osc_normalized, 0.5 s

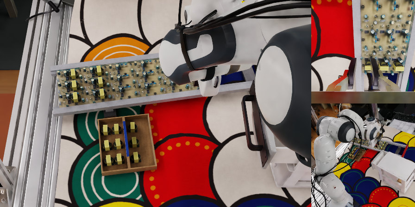R 578 74 98, 9 2 -100, 99 14 10, 24. Camera -7 207 892, 54 -3 -84, -2 -100 2

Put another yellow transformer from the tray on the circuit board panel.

[-0.225, 0.382, -0.056, -0.006, 0.047, -0.049, 0.29]
